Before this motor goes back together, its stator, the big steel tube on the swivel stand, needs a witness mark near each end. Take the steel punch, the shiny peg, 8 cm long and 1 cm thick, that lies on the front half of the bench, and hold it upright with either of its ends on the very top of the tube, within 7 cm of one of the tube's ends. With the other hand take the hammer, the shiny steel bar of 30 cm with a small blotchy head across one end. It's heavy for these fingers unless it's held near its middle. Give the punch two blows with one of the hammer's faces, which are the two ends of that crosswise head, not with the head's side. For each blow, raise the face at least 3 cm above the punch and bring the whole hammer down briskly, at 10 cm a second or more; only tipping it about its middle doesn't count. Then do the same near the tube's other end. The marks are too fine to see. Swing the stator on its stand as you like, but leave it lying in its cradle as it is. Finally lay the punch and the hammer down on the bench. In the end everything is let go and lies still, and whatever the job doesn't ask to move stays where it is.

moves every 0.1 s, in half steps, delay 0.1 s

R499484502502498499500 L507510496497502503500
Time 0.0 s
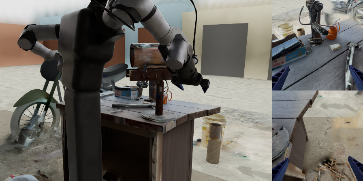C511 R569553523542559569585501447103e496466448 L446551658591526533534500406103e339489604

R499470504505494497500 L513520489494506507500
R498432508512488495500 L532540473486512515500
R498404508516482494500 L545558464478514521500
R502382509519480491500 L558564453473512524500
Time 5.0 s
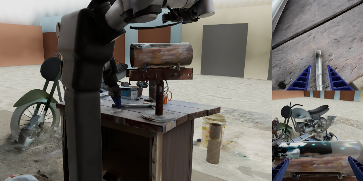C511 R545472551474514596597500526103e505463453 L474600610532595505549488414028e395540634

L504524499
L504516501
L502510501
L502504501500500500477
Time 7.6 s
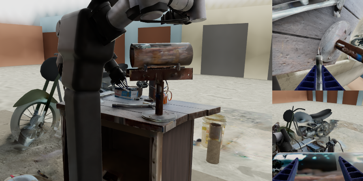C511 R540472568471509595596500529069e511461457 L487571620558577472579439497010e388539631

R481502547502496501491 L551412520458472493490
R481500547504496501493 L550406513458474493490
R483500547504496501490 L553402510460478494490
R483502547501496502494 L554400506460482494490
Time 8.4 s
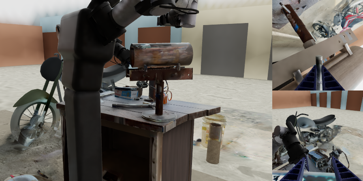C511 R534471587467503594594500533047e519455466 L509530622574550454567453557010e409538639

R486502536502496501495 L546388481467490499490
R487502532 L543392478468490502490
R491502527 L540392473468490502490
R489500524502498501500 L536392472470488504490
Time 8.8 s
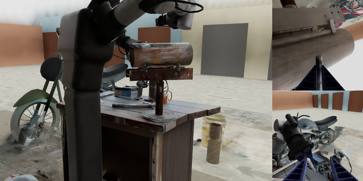C511 R532472594465502594594500535041e522453472 L519505617578537449561474574010e425532644

R490498522 L533396469472488505490e558456524
R490498520 L528398464474488505490e556452521
R491494516502498501500 L520416470478490506490
R492494514 L515428473482492504490
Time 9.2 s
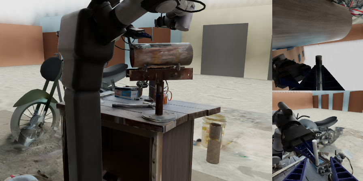C511 R531472597465501594594501535041e524452474 L525487611580532449555492583010e435525647

R493496511 L511454482487494503490
R494496507 L506470487493496502490
R495496505 L501488496
R495494503 L499496498
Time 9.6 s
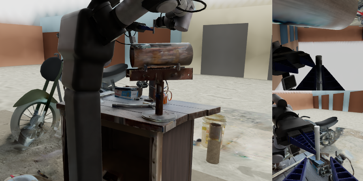C511 R530472599465501594594501535041e524452475 L527478608582529450552501586010e441520647

R497494503
R497494503
R497494503
R499496502
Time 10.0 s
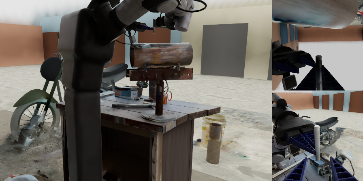C511 R530472599464501593593501536041e525452476 L527478608582529450552501586010e442520647

hold
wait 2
R492500514
R486500529
R479502538498498499492
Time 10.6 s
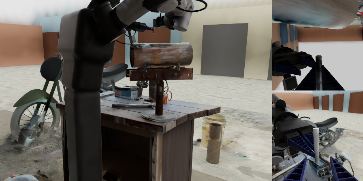C511 R529472602464500593593500536041e525451478 L526478608582529450552501586010e442520647

R479502540498498499492
R482500535498498499493
R486502527
R493500517
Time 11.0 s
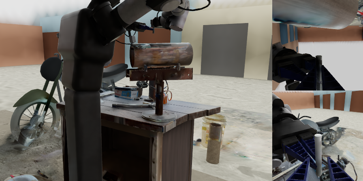C511 R525472609463502593593500537031e528450482 L526478608582530450552501586010e442520647

R495500509
R498500506500502500469
R498502501500500500469
R498502499500500500484
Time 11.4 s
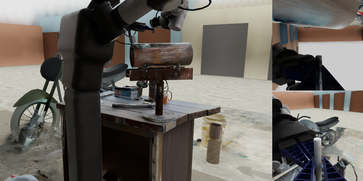C511 R525472611464502593593500536011e528449484 L527478608582530451552501586010e442520647

R500502500500500500490
R500502500500500500490
R498502499500500500490
hold
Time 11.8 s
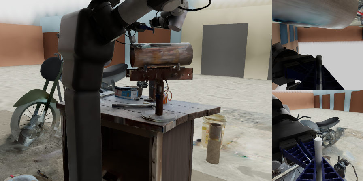C511 R525472611464501593593500536011e528449484 L526479608582530451552501586010e442520647

hold
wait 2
L500498500501500498538
L500498500501500498538
L500500500500500500529
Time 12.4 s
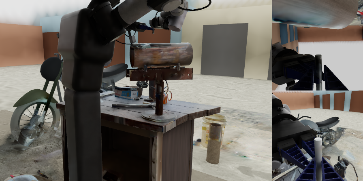C511 R525472611464502593593500536011e528449484 L526478608582529450552500586039e442520647

L500500500500500500509
hold
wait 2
L495514505
L487528509
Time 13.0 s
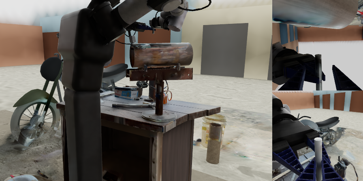C511 R525472611464502593593500536011e528449484 L526479608582529451552500586047e439522647

L485556525501498498500
L487576540503496497500
L512594557511492499500
L534598567519488497500
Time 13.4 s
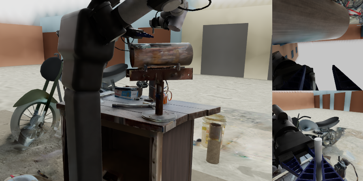C511 R525472611464502593593500536011e528449484 L525491615584529453550496587047e432529644

R497502495 L540608560526488505500
R492504490500498500490 L538614550530490510500
R478512475499494502490 L536616536536494514500
R469518463499492502490 L532620529539496517500
